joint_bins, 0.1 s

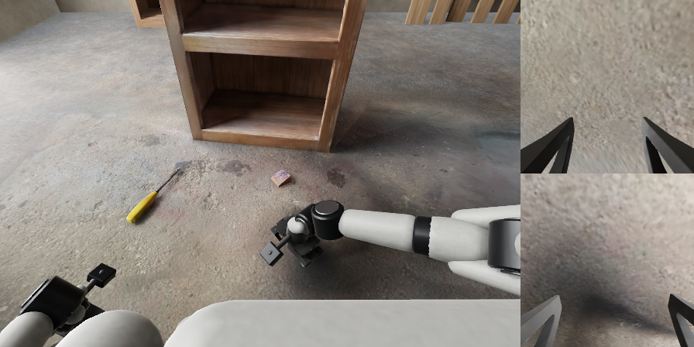R joints -30 28 -70 -91 -47 20 -65, 415 -38 102, 0 1 -100, 78 62 0, 89. L joints 54 63 36 -131 11 67 -29, 233 463 108, 8 21 -98, -33 -92 -22, 55. Torso joints 54. Base. Camera 64 58 770, 70 0 -71, 0 -100 0

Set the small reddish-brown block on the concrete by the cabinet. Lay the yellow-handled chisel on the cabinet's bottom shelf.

128 128 128 128 128 128 128 252 128 128 128 128 128 128 128 160 128 132 128 128
